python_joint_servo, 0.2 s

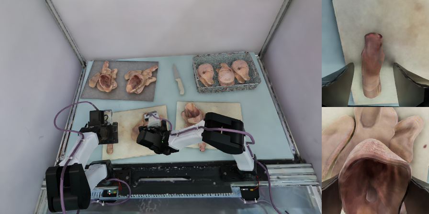R joints 76 116 65 -2 45 46, 213 101 28, 79 24 -56, 26 -96 -4, 76. L joints 3 58 23 -31 0 2, 185 315 24, 42 1 -91, 2 -100 0, 58. Camera -200 16 931, 53 4 -85, -2 -100 -6
right.servo_j([1.322, 2.030, 1.135, -0.038, 0.781, 0.795])
right.gripper.move(0.076)
left.servo_j([0.059, 1.016, 0.404, -0.547, -0.003, 0.043])
left.gripper.move(0.058)

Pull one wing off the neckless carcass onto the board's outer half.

right.servo_j([1.316, 2.045, 1.117, -0.091, 0.760, 0.792])
right.gripper.move(0.054)
left.servo_j([0.053, 0.990, 0.454, -0.622, -0.009, 0.036])
